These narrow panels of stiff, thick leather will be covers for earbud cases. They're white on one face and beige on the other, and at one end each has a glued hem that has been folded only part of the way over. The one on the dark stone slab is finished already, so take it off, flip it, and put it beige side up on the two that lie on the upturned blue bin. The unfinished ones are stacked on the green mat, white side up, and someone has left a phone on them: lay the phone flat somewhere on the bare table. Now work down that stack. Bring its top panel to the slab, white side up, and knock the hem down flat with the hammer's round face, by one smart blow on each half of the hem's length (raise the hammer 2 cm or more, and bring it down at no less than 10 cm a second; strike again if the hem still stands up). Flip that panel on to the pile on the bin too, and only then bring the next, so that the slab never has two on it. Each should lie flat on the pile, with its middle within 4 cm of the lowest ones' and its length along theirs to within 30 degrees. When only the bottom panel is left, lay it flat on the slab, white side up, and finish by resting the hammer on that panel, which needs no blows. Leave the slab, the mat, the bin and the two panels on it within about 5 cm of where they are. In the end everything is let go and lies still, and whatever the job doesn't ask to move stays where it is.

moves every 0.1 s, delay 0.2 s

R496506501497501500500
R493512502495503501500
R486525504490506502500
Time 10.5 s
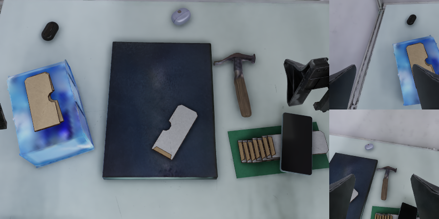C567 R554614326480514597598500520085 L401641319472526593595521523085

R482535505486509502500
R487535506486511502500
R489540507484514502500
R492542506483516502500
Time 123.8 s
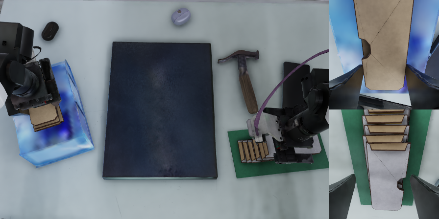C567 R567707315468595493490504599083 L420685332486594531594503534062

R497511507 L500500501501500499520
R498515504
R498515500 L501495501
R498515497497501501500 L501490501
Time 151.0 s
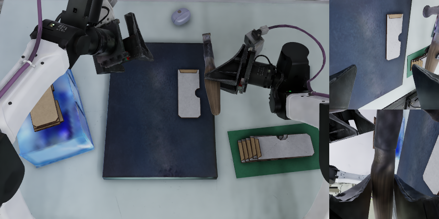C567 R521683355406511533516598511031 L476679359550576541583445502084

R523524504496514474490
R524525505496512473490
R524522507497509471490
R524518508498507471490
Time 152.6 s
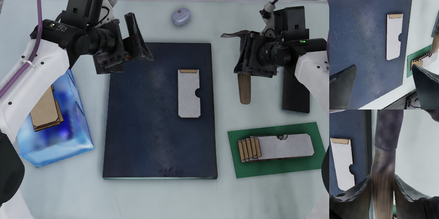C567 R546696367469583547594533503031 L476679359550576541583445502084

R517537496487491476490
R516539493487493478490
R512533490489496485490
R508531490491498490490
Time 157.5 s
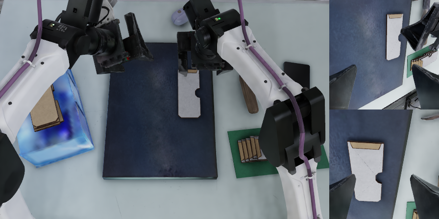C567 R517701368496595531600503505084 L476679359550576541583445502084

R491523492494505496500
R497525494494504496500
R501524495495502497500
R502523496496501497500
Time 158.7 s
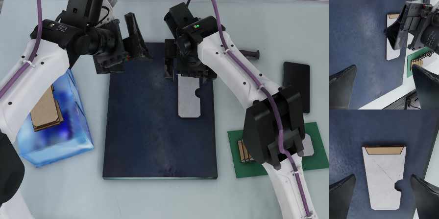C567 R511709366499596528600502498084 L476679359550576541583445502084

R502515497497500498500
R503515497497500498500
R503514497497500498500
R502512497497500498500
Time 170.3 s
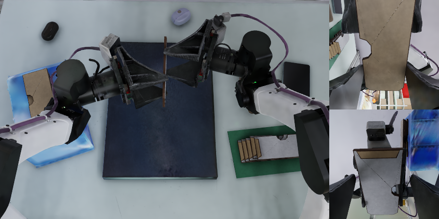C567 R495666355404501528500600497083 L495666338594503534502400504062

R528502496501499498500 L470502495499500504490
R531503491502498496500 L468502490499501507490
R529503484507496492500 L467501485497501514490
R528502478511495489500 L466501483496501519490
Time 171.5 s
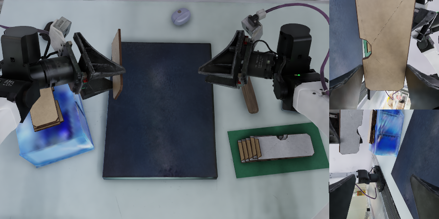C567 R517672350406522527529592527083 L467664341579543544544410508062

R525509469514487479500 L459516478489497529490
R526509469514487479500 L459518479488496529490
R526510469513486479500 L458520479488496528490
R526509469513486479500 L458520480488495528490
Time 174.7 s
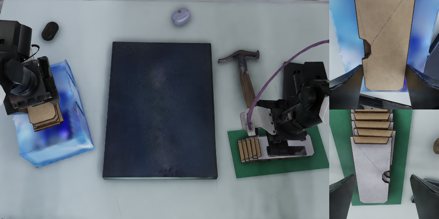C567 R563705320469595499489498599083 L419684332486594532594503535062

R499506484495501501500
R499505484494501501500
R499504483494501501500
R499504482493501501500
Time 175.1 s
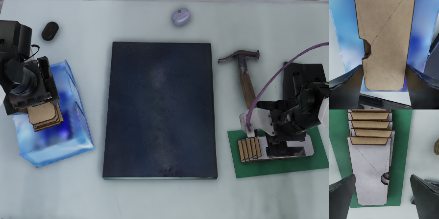C567 R564707321469595500489496599083 L419684332486594532594503535062

R499504482493501501500
R499503483494501501500
R499501486495501501500
R499499491496501501500
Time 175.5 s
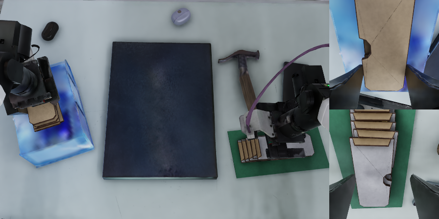C567 R564708319469595498489498599083 L419684332486594532594503535062

R499498495
R499498499
R498498501
R498498502
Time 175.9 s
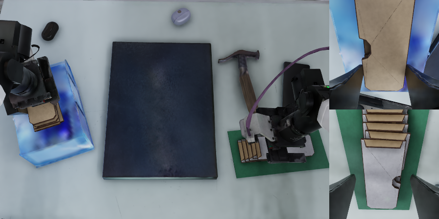C567 R564708316469595494489503599083 L419684332486594532594503535062

R498498503
R498498503
R499498502
R499498503
R499498502
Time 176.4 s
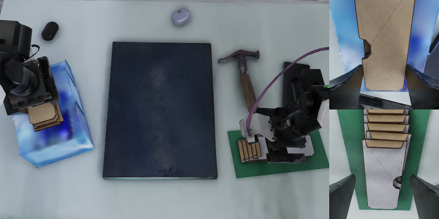C567 R563708316468595494489503599083 L419684332486594532594503535062

R500498502
R500498502
R500499502
R500499502
R500499502
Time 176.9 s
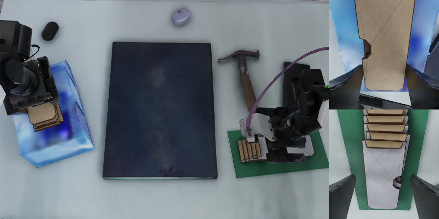C567 R563708316468595494490503599083 L419684332486594532594503535062

R498504501501501500500 L500500501500500500523
R495508501501502500500 L500500501500500500523
R496513500 L500500501500500500520
R497516498
R497515496 L500495501
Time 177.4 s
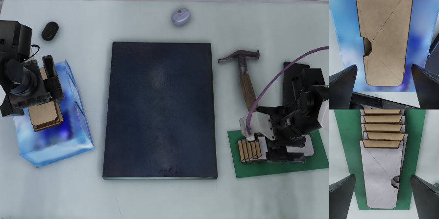C567 R563708317468595496491501600083 L419684332486594532594503535083

R497511497 L500490501
R497509497 L508481504501501497500
R497509496 L516474508502502495500
R498509495 L530476513503504491500
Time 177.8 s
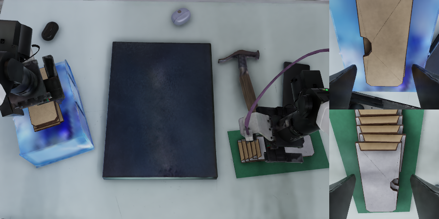C567 R563710317468595498493500600083 L420683332486594531594503535083

R498509494 L539483515503506487500
R498508494 L541490514502507486500
R499506496 L543492515502507485500
R499504498 L545490518504507484500
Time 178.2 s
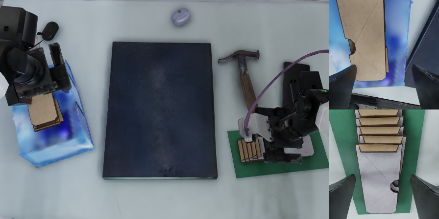C567 R563711317468595497492500600083 L427678337492593535595496531083

R500503499 L548489522505507483500
L550489525506507482500
L551490527507507482500
L550490527507507482500
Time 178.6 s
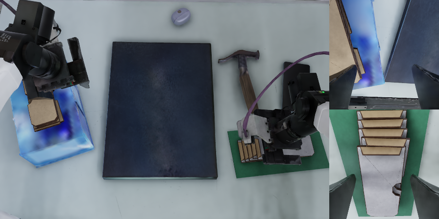C567 R562712316468595496492501600083 L439678341506593535596485525083

L551490527508508481500
L551490528509508481500
L551491528509508481500
L539489523508506485500
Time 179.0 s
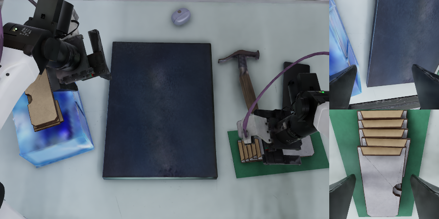C567 R562712316468595496492501600083 L452679347521591537594471518083

L536488522507505485500
L532487521507505486500
L532487521507505487500
L531488518507506488500
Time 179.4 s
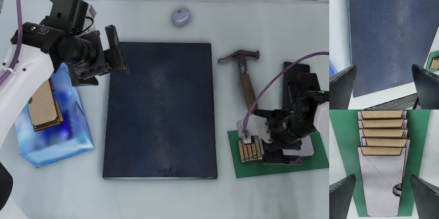C567 R562712316468595496492501600083 L462680351533587538591460513083

L528488516506505489500
L522487513506504490500
L519486513506504491500
L517486512506503492500
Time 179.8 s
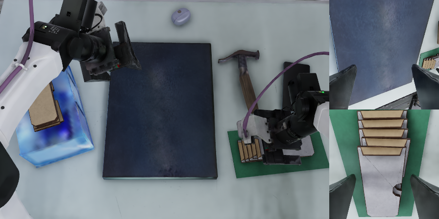C567 R562712316468595496492501600083 L469681354540583538588454509083

L518487511505504492500
L518488511505504492500
L518487511505504492500
L515487510505503493500
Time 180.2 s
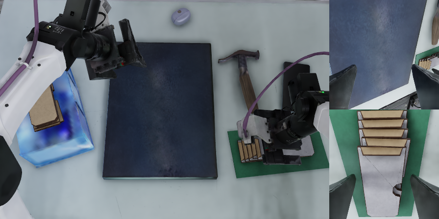C567 R562712316468595496492501600083 L472682356543581539587450507083

L512486508505503494500
L510485507505503494500
L508486507505503495500
L508486506504502495500
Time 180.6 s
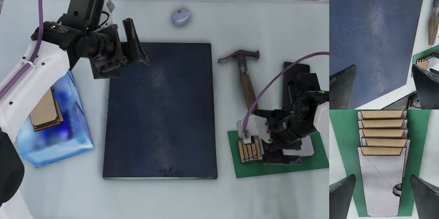C567 R562712316468595496492501600083 L474682357545580539585448506083

L507487506504502495500
L506488505504502496500
L504491504503502497500
L502495502
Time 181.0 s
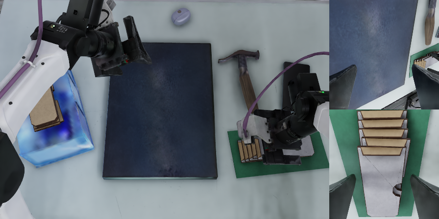C567 R562712316468595496492501600083 L475680358548578540584446504083

L501497501
hold
hold
hold
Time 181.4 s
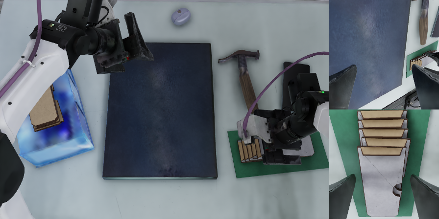C567 R562712316468595496492501600083 L477678359550576541583444502083

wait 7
R500500499500500500466
R500500499500500500466
R500500499500500500476
R500500500500500500489
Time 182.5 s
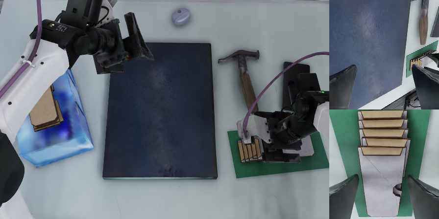C567 R562712316468595496492502600068 L477678359551576541583444502083

R500500500500500500489
R500500500500500500489
R500494500
R500489500
R498478502500502500490
R495468505501504500490
R488466515502511500490
R480468523504516500490
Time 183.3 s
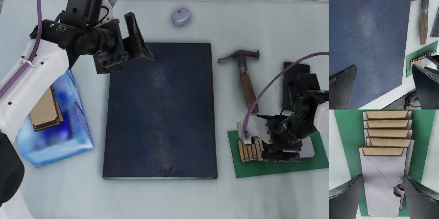C567 R562711315468594493492504600062 L477678359551576541583444502084

R474476527503523500490
R471482530503527500490
R470487535503531500490
R470490540503533499490
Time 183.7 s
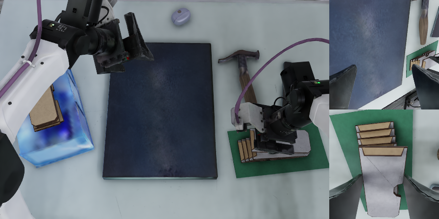C567 R556704319468595497504504600062 L477678359550576541583444502084

R471491543504534498490
R472489545505534498490
R472488546506535498490
R472488546507535498490
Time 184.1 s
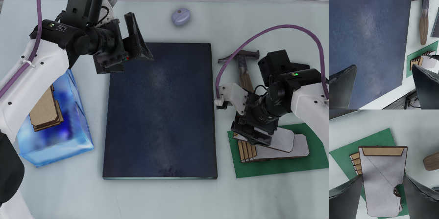C567 R547703326469595503530507595062 L477678359550576541583444502084

R472489545507535498490
R472490545507534498490
R472491545507534498490
R472492545508535498490
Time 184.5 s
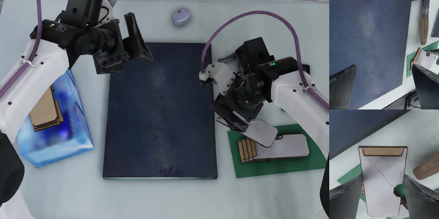C567 R538703334473596510556507583062 L477678359550576541583444502084

R473493544508535499490
R473493543508535499490
R473492544508535499490
R472492544508534499490
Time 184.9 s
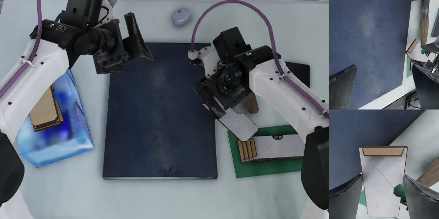C567 R529704343480597516577505564062 L477678359550576541583444502084

R473492541507534498490
R474492538507534498490
R476493536506534497490
R478493534506533497490
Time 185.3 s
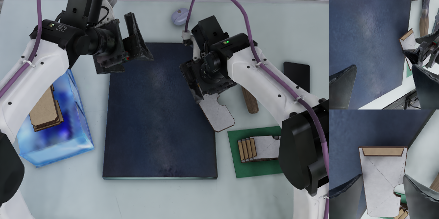C567 R520705353486596523592504540062 L477678359550576541583444502084

R486492527506526497490
R491495522505522497490
R495496518505519497490
R496495519506515497490
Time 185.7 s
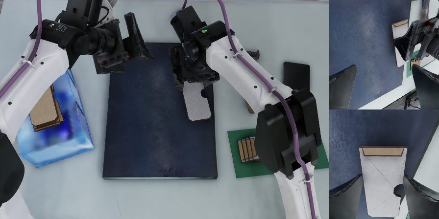C567 R513706360494596526599502516062 L477678359550576541583444502084

R497499516507511497490
R499501513506508497490
R500500513507506498490
R501501514507504498490
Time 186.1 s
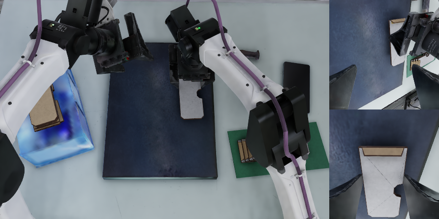C567 R511708362498597525600501504062 L477678359550576541583444502084

R501502514508503498490
R501504514508503498490
R501503514508503498490
R500500516508503498490
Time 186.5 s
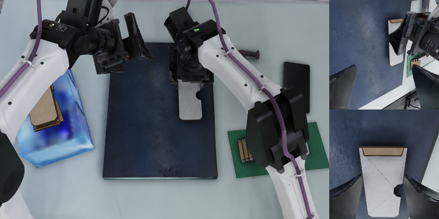C567 R511710361499597524600501502062 L477678359550576541583444502084

R500500516509503498490
R500499516509503498490
R500499516509502498490
R500498516509502498490
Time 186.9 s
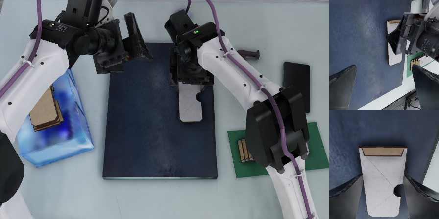C567 R511711361499597523600501502062 L477678359550576541583444502084

R500498517508502499490
R500498517508502499490
R500497516508502499490
R500497516508502499490
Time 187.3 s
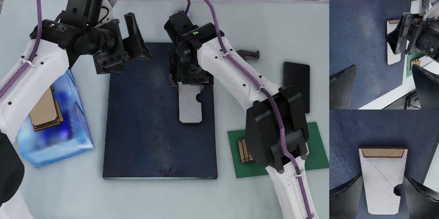C567 R511712361499597524600500502062 L477678359550576541583444502084

R500497508504502499490
R501497506503501499490
R501498506503501499490
R501498506
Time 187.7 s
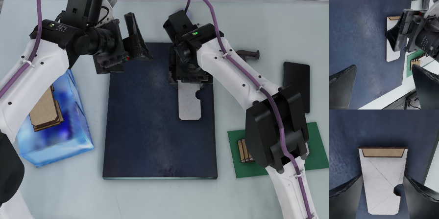C567 R511712364500596528600500501062 L477678359550576541583444502084

R501498505
R500498505
R500498504
R500498503
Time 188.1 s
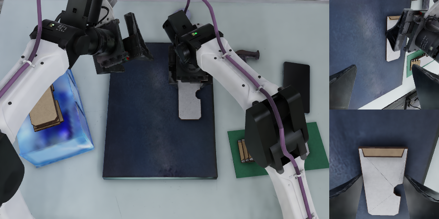C567 R511712364501596529600499500062 L477678359550576541583444502084

R500498503
R500498502
hold
hold
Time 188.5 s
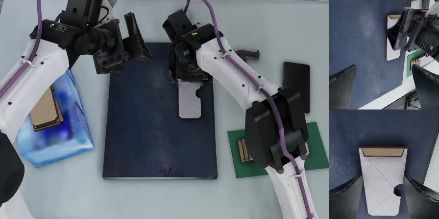C567 R511711365502595530600498500062 L477678359550576541583444502084

hold
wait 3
R499500497
R499501494497500501490
R500502493496499501490
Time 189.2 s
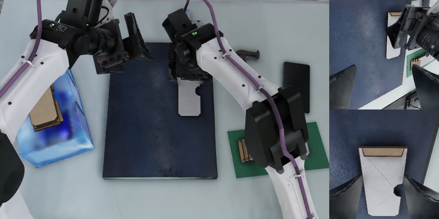C567 R511711367502594533600498500062 L477678359550576541583444502084

R500502493496500501490
R500502493496499501523
R499502492496499501523
R500502493497499500519
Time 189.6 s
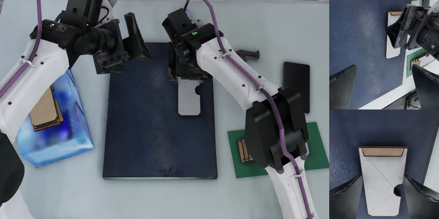C567 R511711367502594534600499500063 L477678359550576541583444502084

R500502495
R500502497
R501502498
R500496499
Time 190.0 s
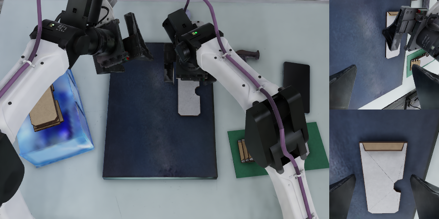C567 R511711365501595531600499500083 L477678359550576541583444502084

R501491500
R507483500
R513476502500499500500
R527479501500497500486
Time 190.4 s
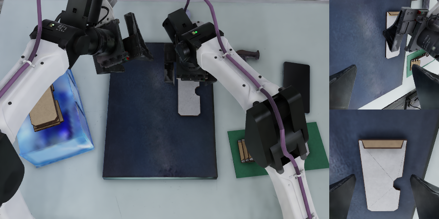C567 R511710365501595531600499500083 L477678359550576541583444502084

R540479502501496500486
R541480503502495501490
R542478504504494501500
R539478508506492502500
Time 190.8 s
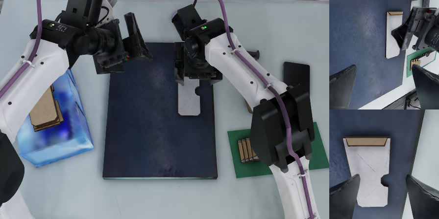C567 R519709364502597526600498500070 L477678359550576541583444502084

R540483506506491502500
R541485506506490502500
R540486507506491502500
R536486509506491502500
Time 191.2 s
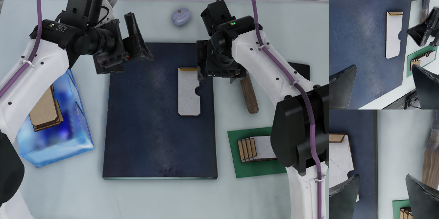C567 R532707364501597525600499503070 L477678359550576541583444502084

R527486508506492502500
R520488506506492501500
R516491504506493501500
R514491504506493501500
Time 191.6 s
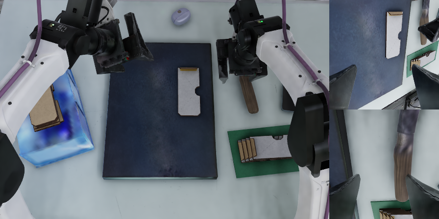C567 R545707365498597526600500506070 L477678359550576541583444502084

R511491504506494501500
R510489506506495501500
R510489505506496501500
R507488505506497501500
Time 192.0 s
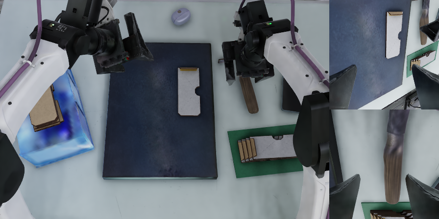C567 R548708365497597526599501511070 L477678359550576541583444502084

R505490504505497501500
R503492504505497501500
R503493504505497501500
R503493503505497500500
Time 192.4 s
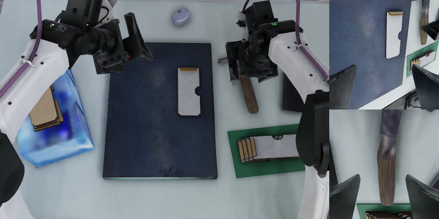C567 R551709366496596526599501511070 L477678359550576541583444502084

R502492503505498500500
R502490503505498500500
R501489503505498500500
R501489503505498500500
